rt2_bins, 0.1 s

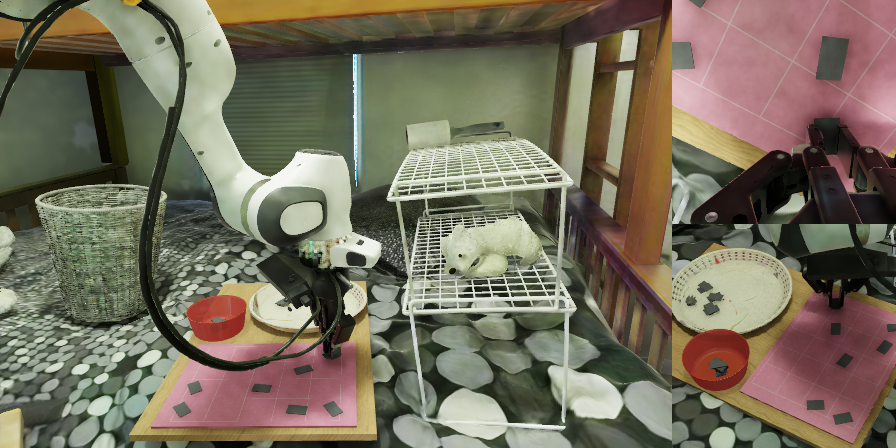R 574 94 46, 1 1 -100, 7 100 1, 18. Camera 225 -512 488, 50 82 -29, 85 -53 -4

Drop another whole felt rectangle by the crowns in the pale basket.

0 134 151 131 128 128 128 255
